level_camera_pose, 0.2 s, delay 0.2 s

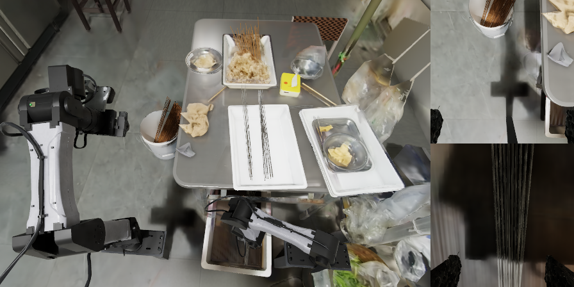R 170 1281 205, 0 96 27, 99 4 -16, 66. L -305 548 383, 3 89 46, 100 0 -7, 94. Camera 865, 0 86 51, 100 0 0
R542820301500596527599504484066 L424637346503589546600500493094

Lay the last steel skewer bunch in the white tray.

R545824301504597525599500485066
